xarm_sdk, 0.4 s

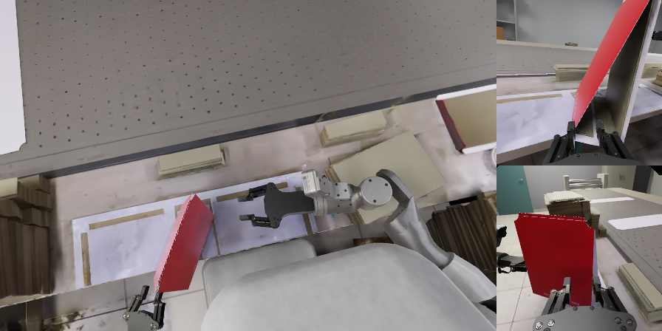R 251 32 186, 14 99 -9, 99 -14 -1, 31. L 134 274 51, 89 -45 3, -45 -87 20, 29. Camera 128 52 840, 31 -7 -95, -22 -98 0
right.set_servo_cartesian([251.2, 32.3, 185.9, -174.6, -85.0, 76.7])
right.set_gripper_position(362)
left.set_servo_cartesian([133.6, 274.5, 50.7, 82.1, -78.5, 70.8])
left.set_gripper_position(338)

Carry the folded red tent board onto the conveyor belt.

right.set_servo_cartesian([270.4, -16.0, 193.1, -176.3, -84.0, 75.2])
right.set_gripper_position(587)
left.set_servo_cartesian([128.1, 265.5, 44.4, 84.8, -65.7, 69.8])
left.set_gripper_position(398)
